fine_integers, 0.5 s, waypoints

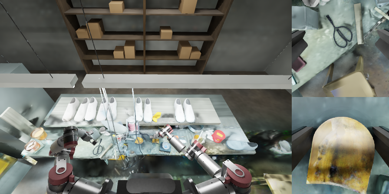R 511 -96 11, 34 6 -94, 3 -100 -5, 69. L 370 454 301, 27 -2 -96, -64 -75 -17, 82. Camera -71 21 1292, 68 -1 -73, 0 -100 1
51089,-9631,1095,-30401,-399,-5405,6897,37025,45415,30065,-28368,10757,-4014,8215

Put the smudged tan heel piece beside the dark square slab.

51072,-9606,1072,-30401,-399,-5405,8260,37012,45420,30060,-28363,10768,-4013,8215
